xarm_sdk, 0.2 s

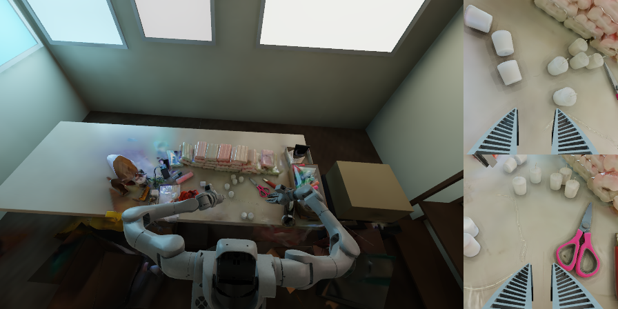R 516 -232 71, 23 55 -80, 92 -38 0, 28. L 492 103 73, 47 -23 -85, 28 -88 39, 53. Camera -114 29 1327, 63 1 -78, 6 -100 3
right.set_servo_cartesian([516.1, -232.0, 71.0, 179.8, -36.5, 67.6])
right.set_gripper_position(200)
left.set_servo_cartesian([492.3, 102.7, 73.2, 155.3, -20.4, 27.0])
left.set_gripper_position(376)

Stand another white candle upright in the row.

right.set_servo_cartesian([516.1, -231.9, 70.9, 179.8, -36.4, 67.7])
right.set_gripper_position(212)
left.set_servo_cartesian([510.3, 113.8, 79.0, 156.1, -17.6, 29.7])
left.set_gripper_position(383)
